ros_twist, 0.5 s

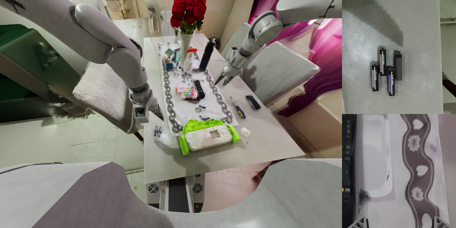R 570 -316 123, 22 2 -97, 4 -100 -2, 61. L 297 134 122, 0 1 -100, -8 100 1, 118. Base. Head 0 58. Camera 47 24 588, 52 0 -85, -1 -100 -1

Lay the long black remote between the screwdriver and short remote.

right_twist: {linear: {x: 0.058, y: 0.186, z: 0.016}, angular: {x: -0.02, y: 0.03, z: -0.01}}
right_gripper: {position: 0.062}
left_twist: {linear: {x: 0.000, y: 0.000, z: 0.000}, angular: {x: 0.00, y: 0.00, z: 0.00}}
left_gripper: {position: 0.120}
cmd_vel: {linear: {x: 0.000, y: 0.000}, angular: {z: 0.000}}
head: {pan: 0.00, tilt: 0.00}
